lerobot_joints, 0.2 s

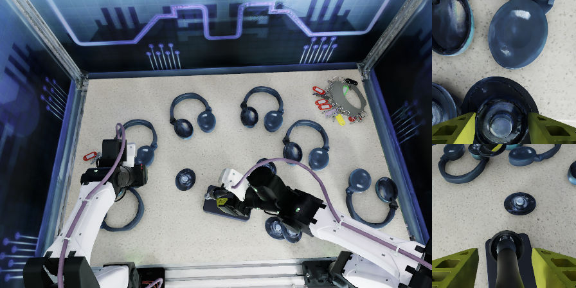R joints 51 79 47 -7 -14 -6, 221 23 152, 29 74 -61, 91 -41 -7, 43. L joints -1 82 51 -39 -1 -3, 309 306 77, 34 2 -94, 5 -100 -1, 44. Camera 38 42 917, 40 0 -92, -4 -100 -1
{"right_j1.pos": 50.5, "right_j2.pos": 78.9, "right_j3.pos": 47.3, "right_j4.pos": -7.2, "right_j5.pos": -14.5, "right_j6.pos": -6.2, "right_grip.pos": 47, "left_j1.pos": -0.6, "left_j2.pos": 81.7, "left_j3.pos": 50.9, "left_j4.pos": -38.7, "left_j5.pos": -1.3, "left_j6.pos": -3.4, "left_grip.pos": 47}

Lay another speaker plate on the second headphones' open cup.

{"right_j1.pos": 50.5, "right_j2.pos": 78.9, "right_j3.pos": 47.3, "right_j4.pos": -7.2, "right_j5.pos": -14.5, "right_j6.pos": -6.2, "right_grip.pos": 48, "left_j1.pos": 4.3, "left_j2.pos": 89.0, "left_j3.pos": 58.8, "left_j4.pos": -36.8, "left_j5.pos": 0.9, "left_j6.pos": -0.5, "left_grip.pos": 21}
